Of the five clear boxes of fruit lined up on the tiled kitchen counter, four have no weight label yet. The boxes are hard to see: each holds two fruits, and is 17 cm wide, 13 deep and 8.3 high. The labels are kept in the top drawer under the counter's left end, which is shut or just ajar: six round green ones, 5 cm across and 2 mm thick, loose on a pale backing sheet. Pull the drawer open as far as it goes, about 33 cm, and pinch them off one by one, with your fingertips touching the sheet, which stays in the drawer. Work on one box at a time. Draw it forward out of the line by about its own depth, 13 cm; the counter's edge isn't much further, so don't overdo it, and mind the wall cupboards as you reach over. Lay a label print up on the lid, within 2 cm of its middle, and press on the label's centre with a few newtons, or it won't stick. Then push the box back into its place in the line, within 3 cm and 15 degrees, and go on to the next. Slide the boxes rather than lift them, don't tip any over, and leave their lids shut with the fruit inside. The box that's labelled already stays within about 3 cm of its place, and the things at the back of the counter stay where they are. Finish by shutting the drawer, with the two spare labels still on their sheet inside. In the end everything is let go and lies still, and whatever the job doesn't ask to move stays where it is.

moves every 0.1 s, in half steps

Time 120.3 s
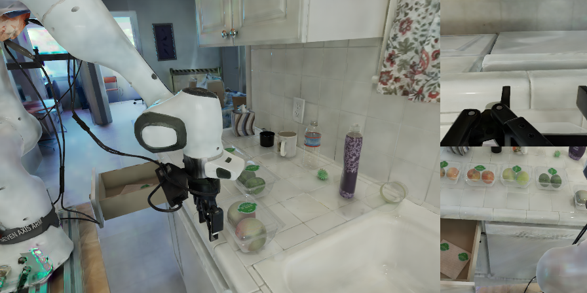C523 R485609374499600500459500591068e399465378

R545530511
R557512518
R565502522
R579500530
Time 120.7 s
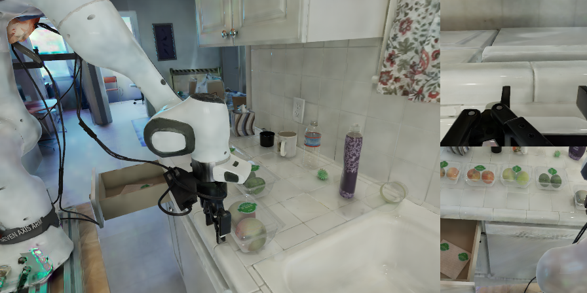C523 R490611376500600500459500591068e405467380

R591502536
R602504543
R612506546
R618508549
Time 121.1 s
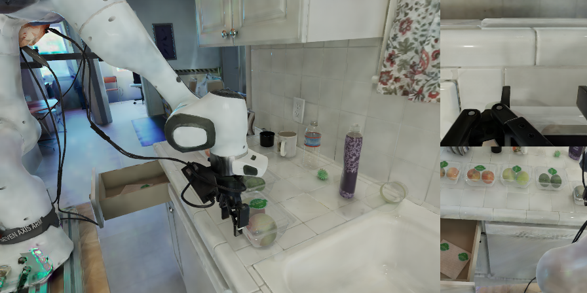C523 R499611380501600500458500591068e410469382

R621508550
R618510549
R616510546
R597510539
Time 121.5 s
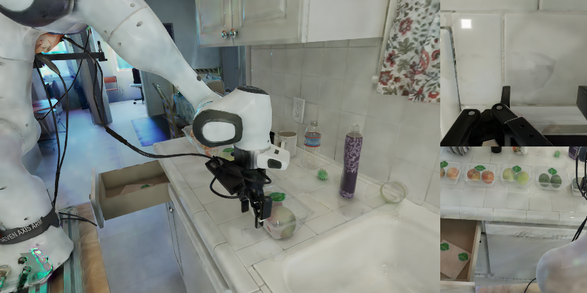C523 R513611386501600500457500590068e419475385

R581508533
R557508522
R539506515
R509488503
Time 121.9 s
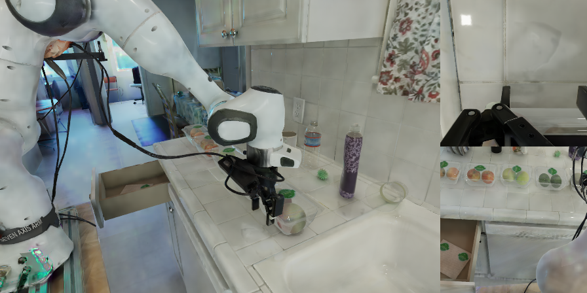C523 R521612389500600500457500590068e423479386

R487472494
R473438489
R462408482
R456394491
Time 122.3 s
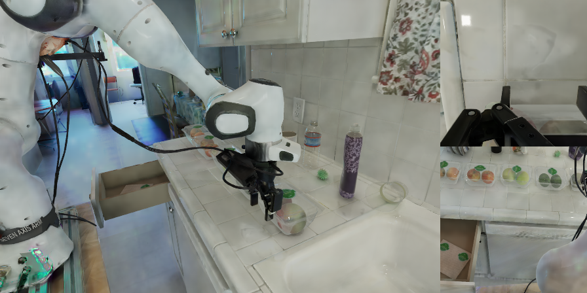C523 R520608389500600501458499591068e421477385

R451394501
R435418540495500503500
R423442572493500504500
R410468611492500505500
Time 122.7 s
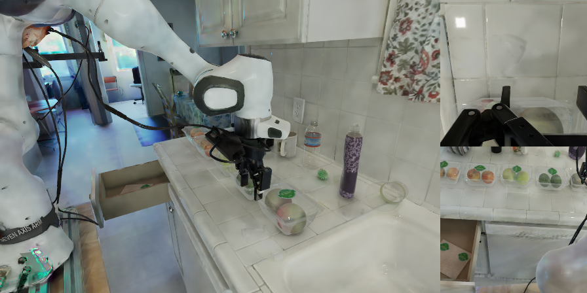C523 R512594396499600503458497591068e410470385

R402484636491500504500
R399492645491500504500
R399494645491500504500
R403492640489500502500
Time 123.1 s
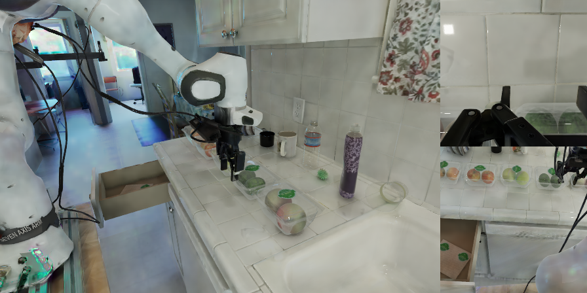C523 R500594418496600502458497591068e404467388

R406492638489500502500
R407492635489500502500
R407492635489500502500
R405494632489500502500
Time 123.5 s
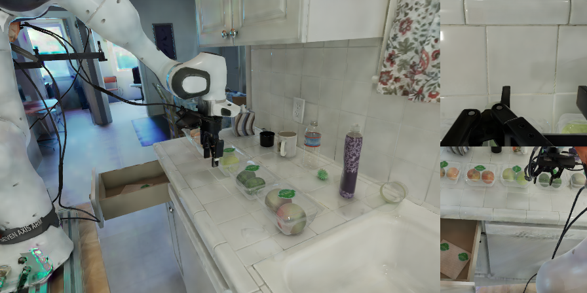C523 R483594445493600500458497591068e400467393

R403498630489500502500
R400500628491500501500
R398504626491500501500
R394510622493502500500
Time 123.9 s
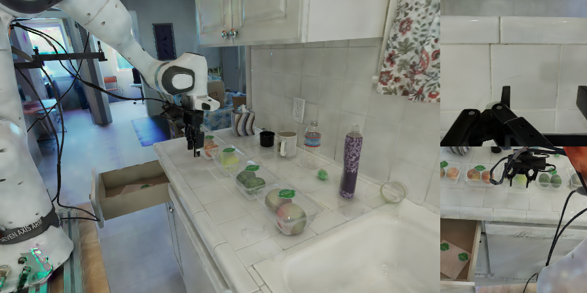C523 R466594466491600498457497590068e396467398

R390518620493502497500
R383524617496502493500
R381530614499502491500
R375536605501502487500
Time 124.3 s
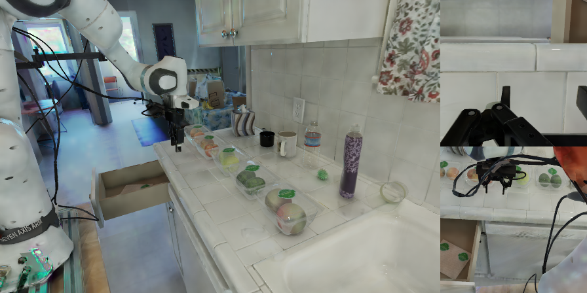C523 R445597484491600498458498591068e394467403

R372540596500500486500
R365542586502500484500
R362544581502500484500
R355546571502502484500
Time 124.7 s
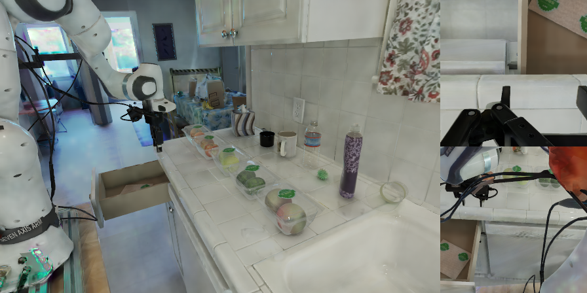C523 R425601497495600499457499590068e390468408

R352546563503502483500
R346546550503502483500
R343546541506500484500
R339544524507500481500
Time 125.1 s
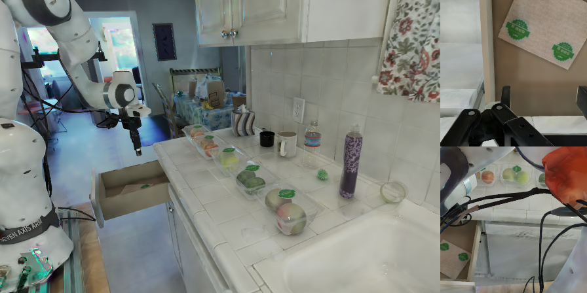C523 R397609505502600501457500591068e385469413

R337542511508500480500
R336538490509502477500
R336534476511502476500
R341530461512500478500
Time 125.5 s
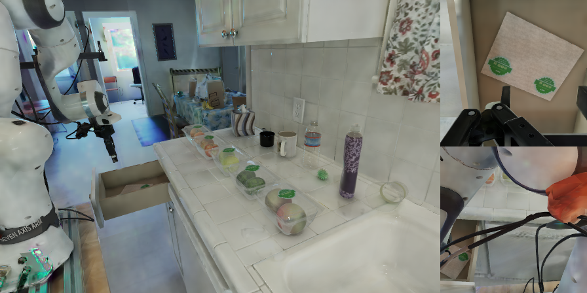C523 R370614503512599504458502591068e377470416

R345528449514500477500
R350530443514500477500
R352532442515502476500
R375550451515502476500
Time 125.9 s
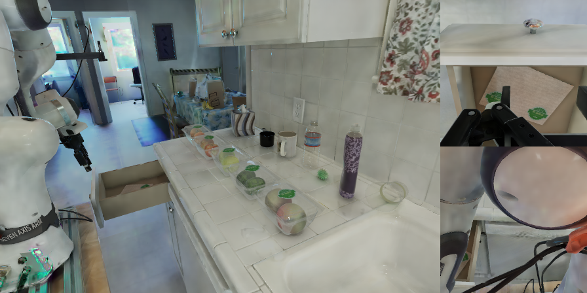C523 R345619494522597509457501590068e367471418

R397568460514502474500
R436602479513500472500
R463628498513500472500
R489648517512500475500
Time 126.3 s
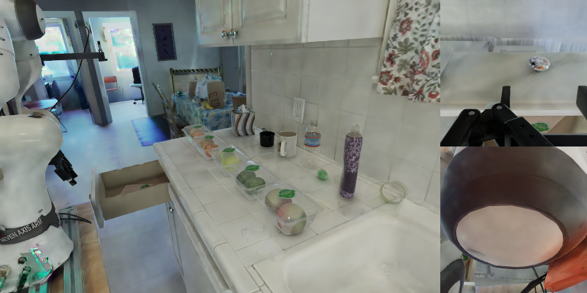C523 R333631486533593514458501591068e358477424

R504660528512500478500
R513636535511500483500
R515608538508500487500
R510566537507498493500
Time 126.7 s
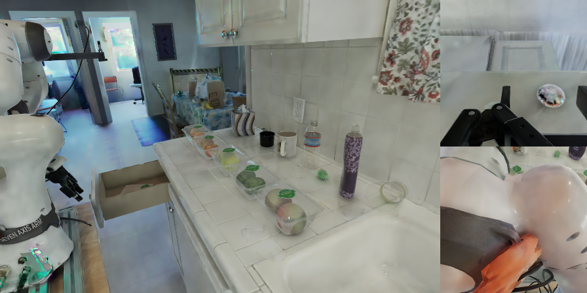C523 R335650486540590515460503591068e351489436

R503532534507496496500
R500512529508496497500
R498504523508496497500
R498502518507496496500
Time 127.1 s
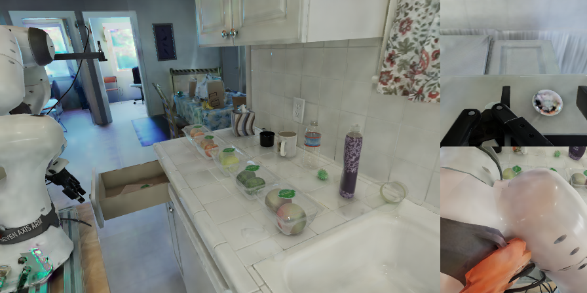C523 R335652488540590515460502592068e350492438

R498504516505494497500
R499504513505496497500
R500506507
R501504504
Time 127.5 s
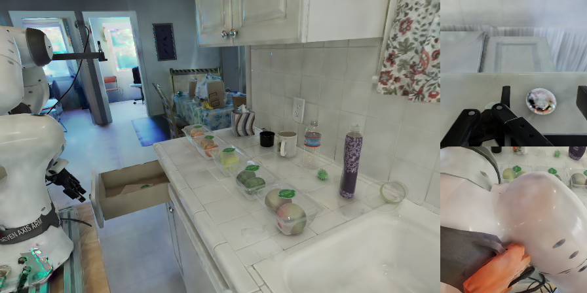C523 R335653490541589519458501591068e348493438

hold
hold
hold
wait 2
R515502505
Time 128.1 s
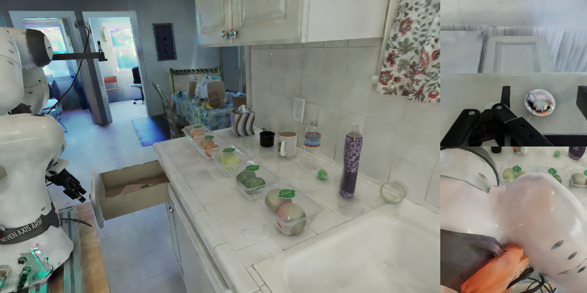C523 R335653490541589519458500591068e348493438

R527504511
R540508517
R546510520
R548514522
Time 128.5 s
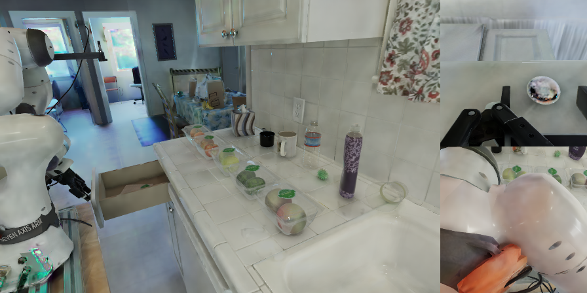C523 R341653493543588519458500591068e349493439

R549514523e512510511
R559512528498498504500e509510511
R570508533500498500500
R602506546501498494500
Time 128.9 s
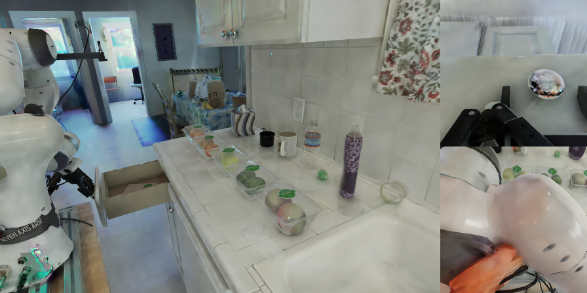C523 R348654496542588520458499591068e350494440

R624504558502498492500
R640504564501498490500
R647504568501500490500
R650504569501498490500
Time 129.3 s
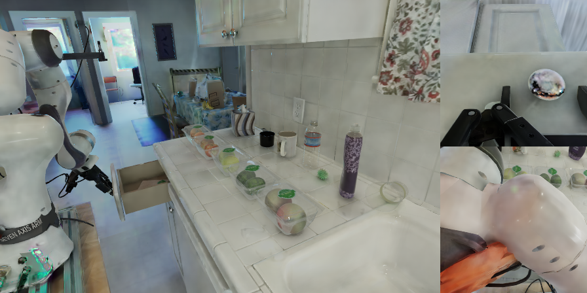C523 R366654504547586522458500591068e354496443

R650504569502498492500
R647504568502498492500
R645504568502498492500
R641504566502498492500
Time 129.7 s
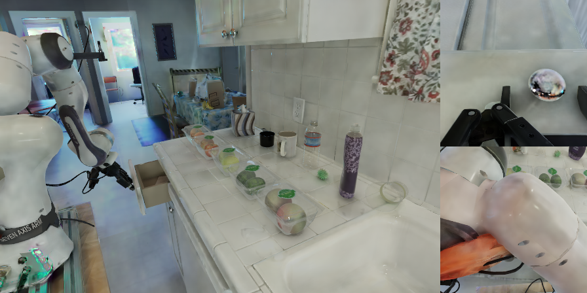C523 R384654513550583523458500591068e359499446

R638504565502498492500
R624504558503498491500
R610504552503498491500
R588506543501498494500
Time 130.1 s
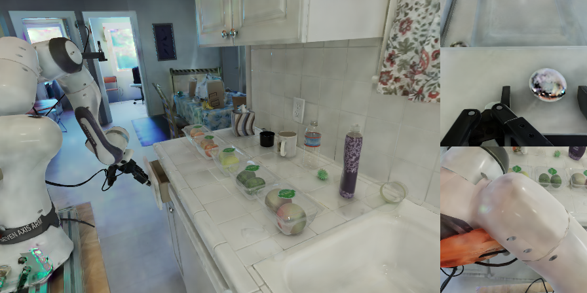C523 R403654521555579525458500591068e364504450

R568506534
R557506529
R551506527e522522512
R550506525e524522511
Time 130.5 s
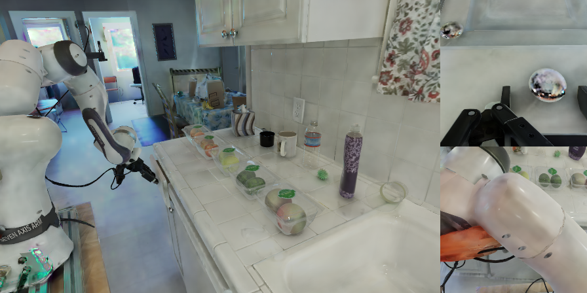C523 R411654525556579526458500591068e367507451

R551506527
R552506525
R554506527
R551506527
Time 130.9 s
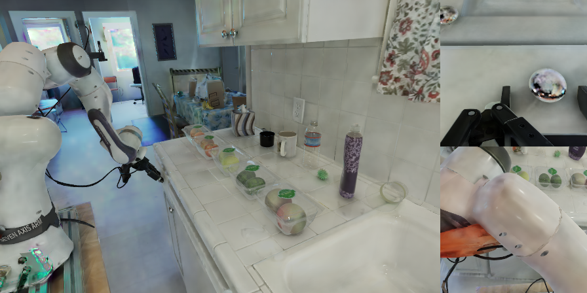C523 R417654528556578526458500591068e369509452

R547506524
R536506519
R529506515
R507496503
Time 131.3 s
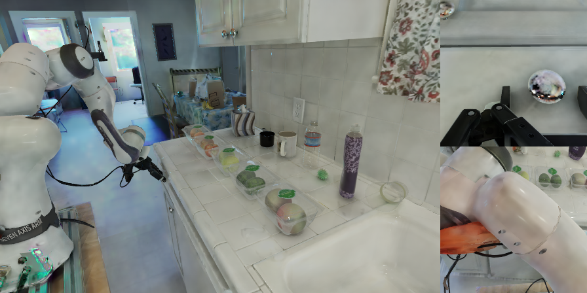C523 R419655529555579526458500591068e371509452

R483488492
R441460476
R402430459
R380398447
R373374437
